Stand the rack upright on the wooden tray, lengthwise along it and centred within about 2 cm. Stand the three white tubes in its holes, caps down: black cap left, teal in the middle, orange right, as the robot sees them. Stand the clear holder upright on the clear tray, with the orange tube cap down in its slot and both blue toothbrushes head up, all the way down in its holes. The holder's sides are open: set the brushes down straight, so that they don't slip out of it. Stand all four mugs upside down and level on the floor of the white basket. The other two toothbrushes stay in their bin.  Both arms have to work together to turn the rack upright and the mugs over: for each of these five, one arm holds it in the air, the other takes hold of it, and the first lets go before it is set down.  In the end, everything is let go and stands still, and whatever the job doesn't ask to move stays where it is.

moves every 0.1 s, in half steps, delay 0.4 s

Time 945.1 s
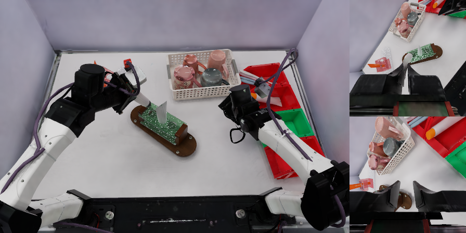C559 R549699385509566575570549448038 L470669372559549564560525424010

R548514529483538541500 L513538510495500504491
R552516528483538541500 L509522508
R554516527483538541500 L505510506
R554516524483538541500 L502506506
R549516521484536538500 L500506507
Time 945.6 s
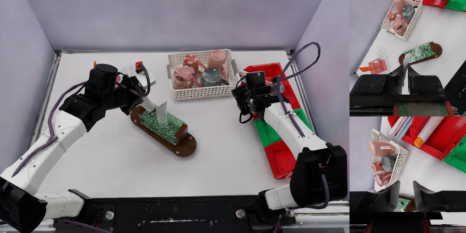C559 R559701395511575566542556429038 L474679374559557557557521420010

R541516514486532534500 L500506507504496499491
R533514510488526530500 L500506507504496499491
R517512499490518520500 L500502507
R512514499491514517500 L498496507504496499491
R506516498490510513500 L496494508504494499491
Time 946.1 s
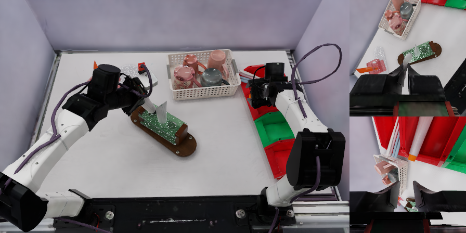C559 R571702402510581558513557419038 L475680374560557556556520420010

R508518501490510513500 L494496505
R508520501490508510500 L494498502
R510518497492508509500 L497498500
R508518497490506507500 L499496498
R503518498492504506500 L499496498
